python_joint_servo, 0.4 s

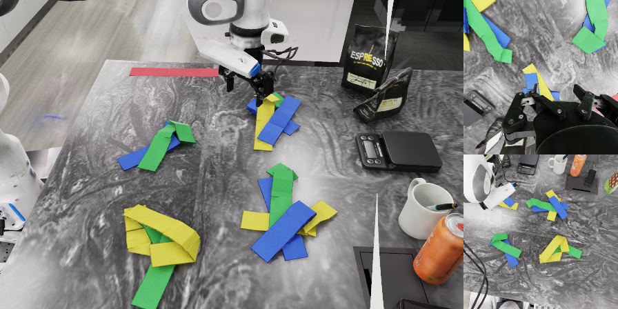R joints 1 13 3 -99 2 112 -43, 624 42 115, -2 4 -100, -70 72 4, 89. Camera 472 -766 711, 11 71 -70, 99 -14 1
arm.servo_j([0.011, 0.230, 0.044, -1.730, 0.039, 1.953, -0.745])
arm.gripper.move(0.089)

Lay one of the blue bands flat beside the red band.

arm.servo_j([-0.010, 0.433, 0.003, -1.517, -0.004, 1.959, -0.981])
